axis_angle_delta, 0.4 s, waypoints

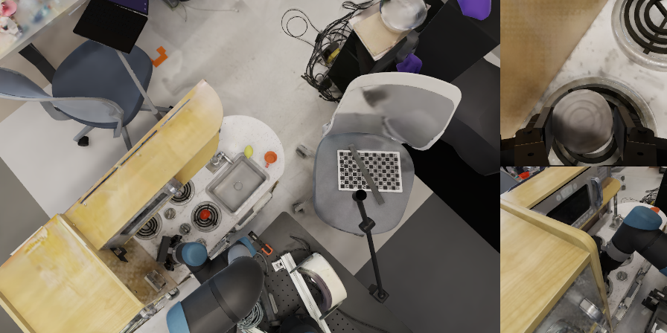R 553 174 101, 35 40 -85, 59 -80 -13, 41. Camera 363 -111 1483, 16 -14 -98, -69 -73 -1

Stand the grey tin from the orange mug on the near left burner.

position: -0.1 0.1 -0.7; rotation: -0.18 0.88 -0.43 0.2; gripper: 0.1
